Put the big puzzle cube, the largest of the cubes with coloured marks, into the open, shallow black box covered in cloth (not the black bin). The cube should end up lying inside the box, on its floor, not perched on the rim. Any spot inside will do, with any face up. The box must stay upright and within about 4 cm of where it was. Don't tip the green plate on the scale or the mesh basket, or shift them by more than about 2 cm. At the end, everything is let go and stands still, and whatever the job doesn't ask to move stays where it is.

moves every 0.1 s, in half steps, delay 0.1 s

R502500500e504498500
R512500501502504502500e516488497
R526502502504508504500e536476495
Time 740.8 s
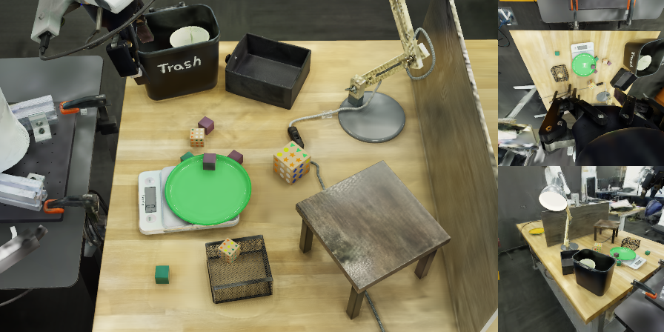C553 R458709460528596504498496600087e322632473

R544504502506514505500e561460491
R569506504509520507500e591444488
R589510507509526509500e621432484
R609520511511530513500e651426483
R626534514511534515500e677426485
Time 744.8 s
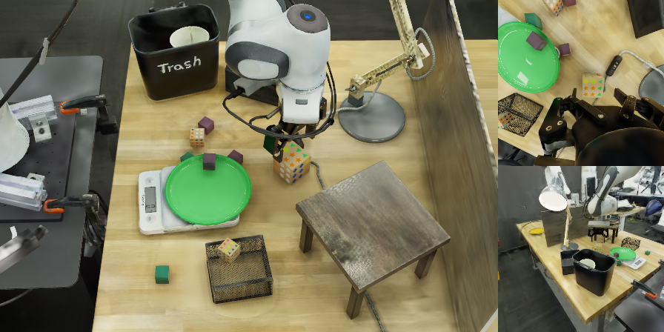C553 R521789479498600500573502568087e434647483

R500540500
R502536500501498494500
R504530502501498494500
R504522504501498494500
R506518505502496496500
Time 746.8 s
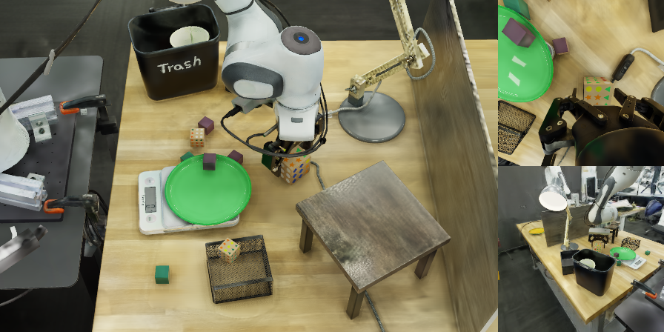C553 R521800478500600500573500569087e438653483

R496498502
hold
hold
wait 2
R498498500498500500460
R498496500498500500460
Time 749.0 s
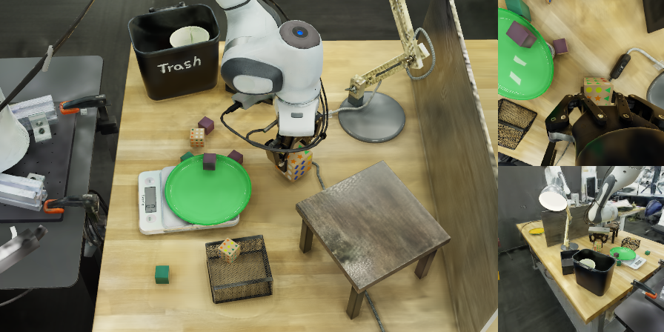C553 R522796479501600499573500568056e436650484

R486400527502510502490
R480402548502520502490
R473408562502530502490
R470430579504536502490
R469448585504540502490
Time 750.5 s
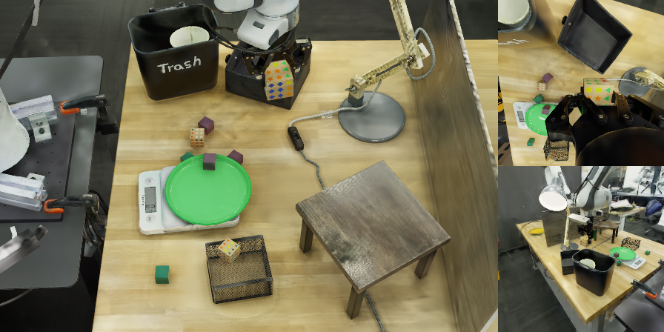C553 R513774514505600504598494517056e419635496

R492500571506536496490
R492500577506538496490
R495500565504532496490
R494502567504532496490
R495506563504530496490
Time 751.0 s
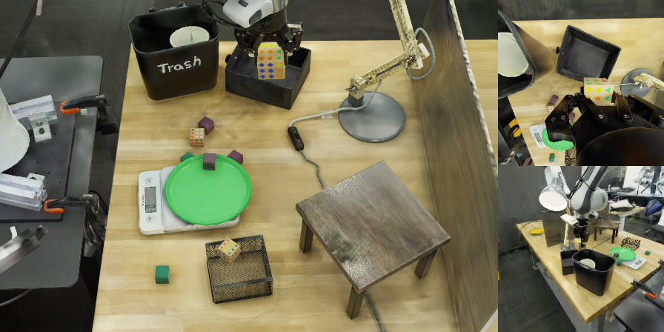C553 R510773528509600505600492495056e416635501

R499508558504528498490
R503508540504520498490
R507510534504516498490
R510512529502514498490
R510514529502514498490
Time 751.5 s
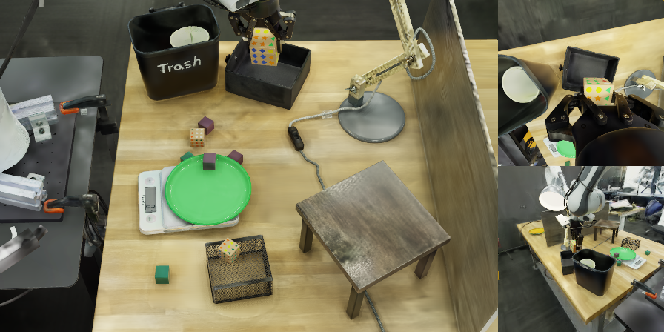C553 R508772536510599506598491481056e414635505

R510516529502512498490
R512516529502510498490
R514518525500506498490
R516520525
R518520525
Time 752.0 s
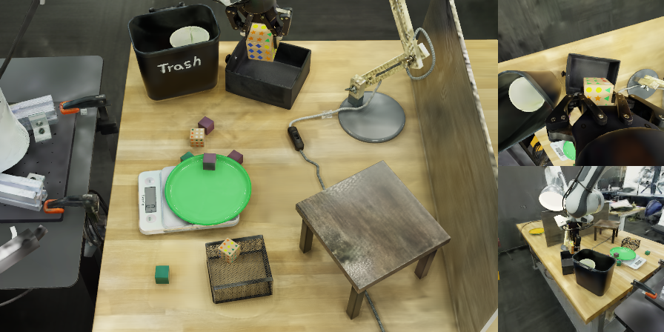C553 R506773540510599506596491475056e413636507

R520520522
R522518518
R523516514
R525514512
R525512512
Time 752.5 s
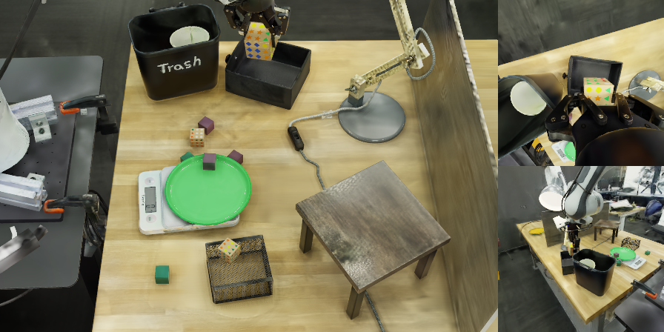C553 R506774542511599505596491475056e413636508

R521512510
R515510507
R508506503
hold
hold
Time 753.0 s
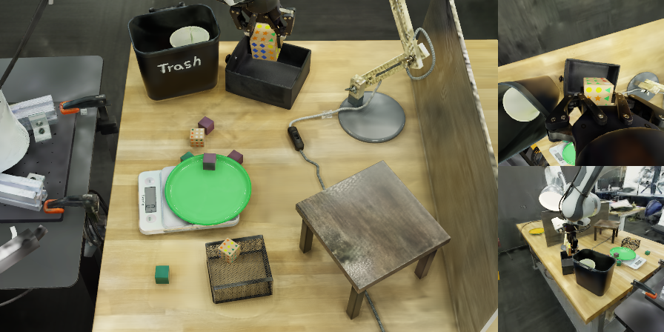C553 R509776543511599505596490474056e415639510

R498496498
R496496498
R496496498
R496496498
R496496498
R496496498
R496496498
R496496498
R496514498
R496532498
R496556498
R498574500
R500580500
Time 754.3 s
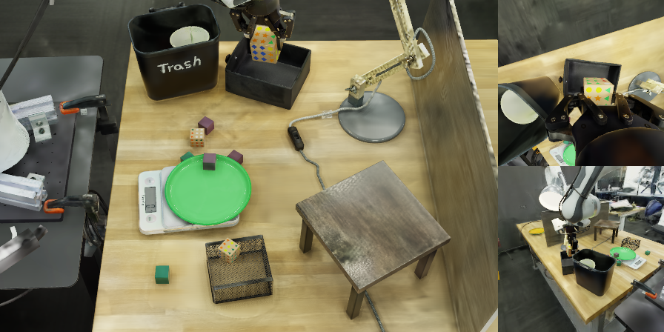C553 R508778543511599505596490473056e416640510

R502566500
R506556501
R510546505
R511540507
R513538507
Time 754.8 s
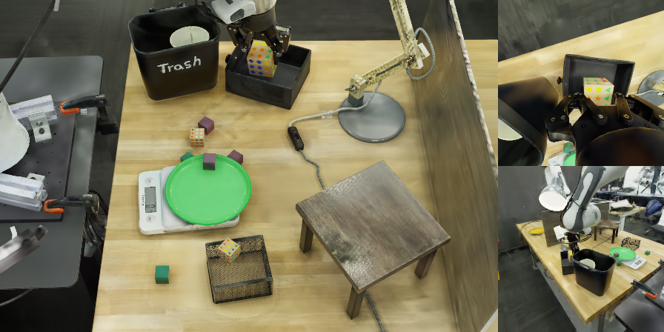C553 R507788542511599504596490473056e419645513

R513538507
R513532507
R511532507
R511532509
R511532509
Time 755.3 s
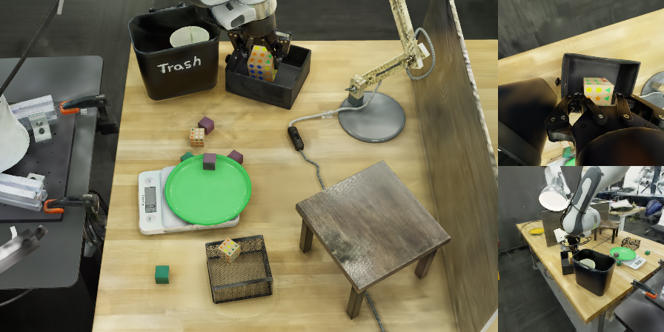C553 R507791542511599504596490473056e421647514

R511528507
R511524507
R511520507
R511516507
R511516507
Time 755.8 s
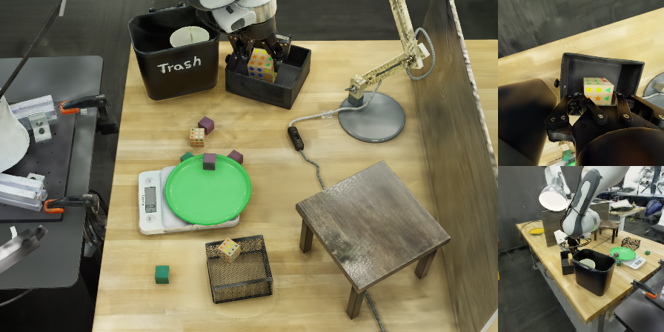C553 R507794542511599504596490473056e422648514

R508514505
R506512503
R502506502
hold
hold
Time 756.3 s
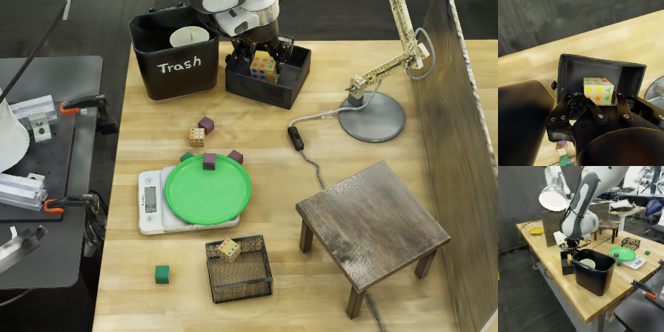C553 R509796543511599505596490474056e424650514

hold
hold
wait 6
R498498498500502500531
R498498498500502500531
R498498498500500500531
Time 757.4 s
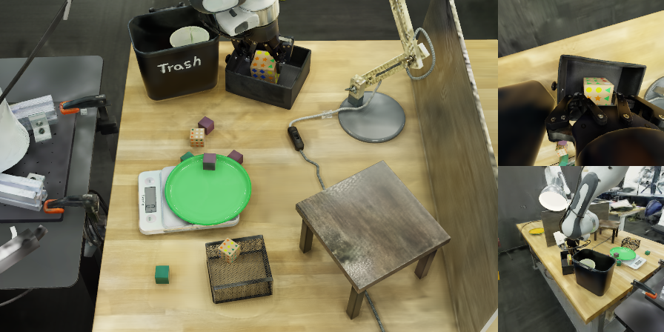C553 R509796543511599505596490474060e424650514

R498498498500500500523
R498498498500500500514
hold
hold
hold
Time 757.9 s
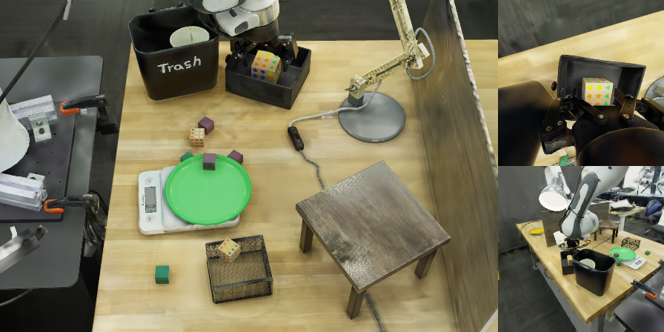C553 R509796543512599506596490474087e424650514

hold
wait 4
R500490500
R500480500
R500462500
R500450498
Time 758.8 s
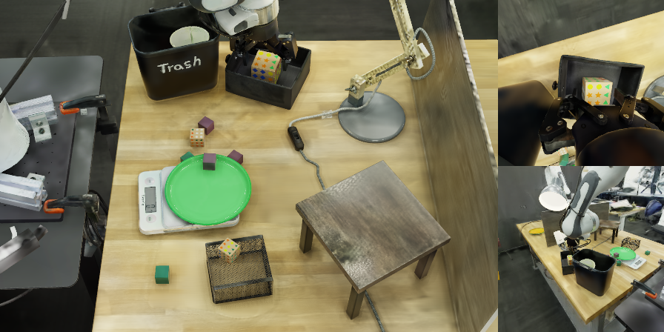C553 R509794543512599506596490474087e423649514

R496428496
R492412497
R486398495
R484390495
R481420494
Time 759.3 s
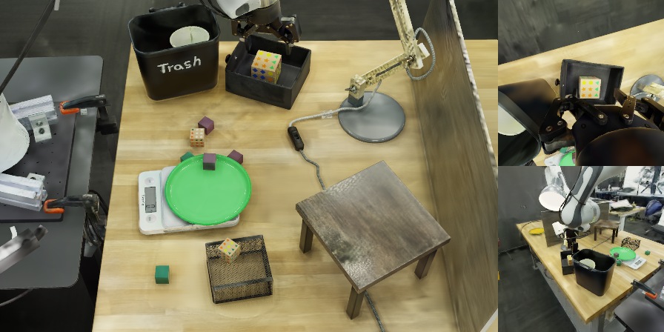C553 R510781544513599507596489475087e418642511

R483454493496504502500
R485484491494504502500
R487502491494504502500
R491508493494504502500
R498504496494504502500
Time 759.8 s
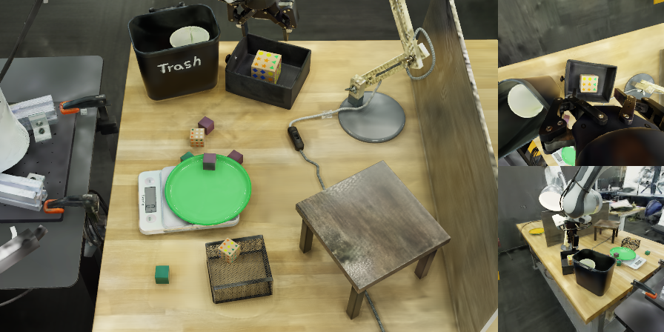C553 R508772543513599508596490475087e413636508

hold
hold
R504500502
R506500501
R506500503
